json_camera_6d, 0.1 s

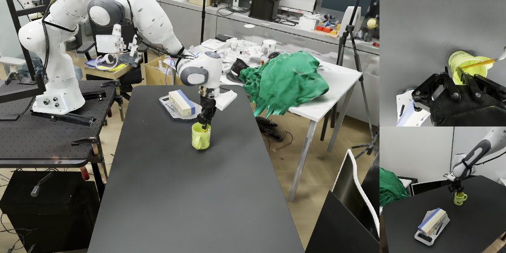R 76 -5 1379, -4 81 58, -54 47 -70, 30. Camera 876, 0 -82 -58
{"arm": {"position": [0.076, -0.005, 1.379], "rotation": [0.839, 0.343, -0.423, -0.543, 0.469, -0.696], "gripper": 0.030}}

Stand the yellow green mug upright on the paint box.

{"arm": {"position": [0.083, 0.000, 1.383], "rotation": [0.835, 0.324, -0.445, -0.550, 0.477, -0.686], "gripper": 0.027}}
